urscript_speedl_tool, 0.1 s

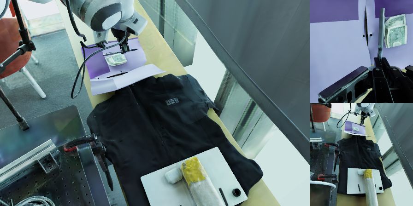R -126 691 765, -7 98 20, -27 -22 94, 8. Camera 862, 0 81 59, 100 0 0

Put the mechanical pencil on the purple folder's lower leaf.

speedl(in_tool([0.036, 0.089, 0.062, 0.02, -0.01, -0.07]), a=5)
rq_move(255)
